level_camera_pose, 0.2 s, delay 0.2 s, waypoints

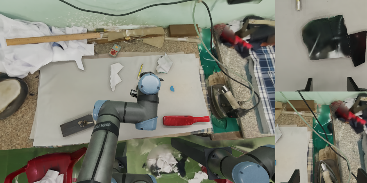R 545 415 152, -3 87 50, 100 -1 7, 88. L 63 764 128, 0 100 0, 97 0 -26, 55. Camera 850, 4 98 21, 100 -4 0
R636604288497587550600499507088 L516691282500600500597500474055

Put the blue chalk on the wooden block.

L554691298500600500598500518055
